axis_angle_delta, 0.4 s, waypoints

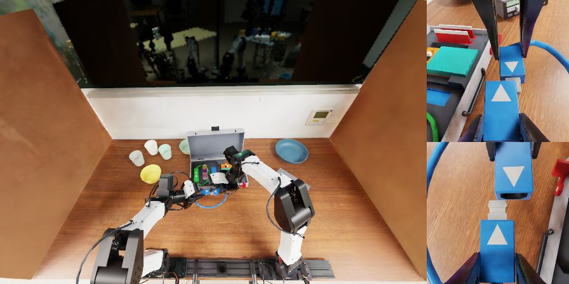R 294 7 136, -17 49 -85, 95 32 0, 24. L 275 94 136, 32 -86 -40, -94 -32 -7, 24. Camera -75 20 878, 68 2 -74, 1 -100 -2

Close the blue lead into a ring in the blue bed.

right position: 0.0 0.0 0.0; rotation: -0.30 -0.85 0.44 0.8; gripper: 0.0
left position: -1.0 -0.1 -1.7; rotation: 0.10 1.00 0.02 3.6; gripper: 0.0
